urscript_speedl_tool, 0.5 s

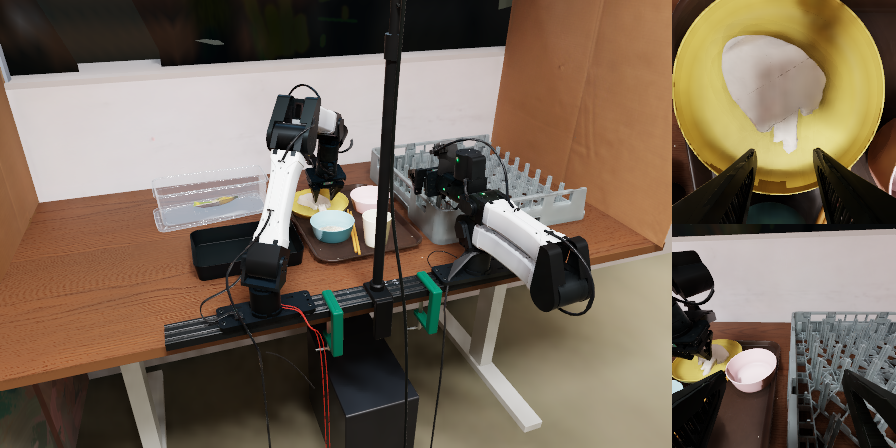R 238 509 1200, -37 7 92, 93 1 37, 91. L -35 629 1294, -9 97 24, 94 0 35, 44. Camera 688, 0 49 87, 100 0 0

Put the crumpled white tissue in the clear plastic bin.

speedl(in_tool([0.000, 0.000, 0.000, 0.00, 0.00, 0.00]), a=5) # right
rq_move(0) # right
speedl(in_tool([-0.004, 0.002, 0.038, 0.01, -0.01, 0.01]), a=5) # left
rq_move(131) # left
